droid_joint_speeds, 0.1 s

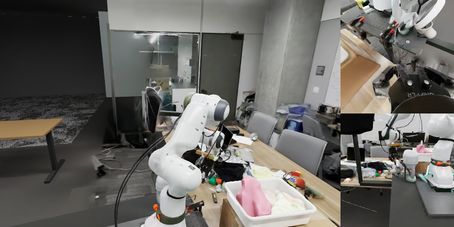R joints 29 32 14 -118 0 110 13, 275 301 269, -55 -33 -77, -52 85 1, 36. Camera -202 -659 1029, 26 92 -28, 96 -27 0

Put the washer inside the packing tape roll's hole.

[-0.01, -0.28, 0.08, -0.61, 0.15, 0.26, 0.03, 0.68]
